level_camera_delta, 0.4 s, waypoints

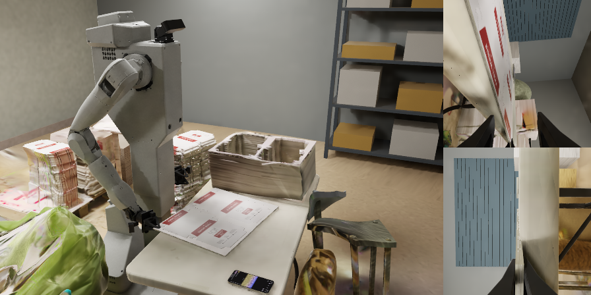R -296 994 1633, 68 0 -73, 0 100 0, 6. L -196 940 2053, 67 0 -74, -6 -100 -6, 39. Camera 997, 0 34 94, 100 0 0

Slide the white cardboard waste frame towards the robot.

R494500487499497501494 L500500500500500500501
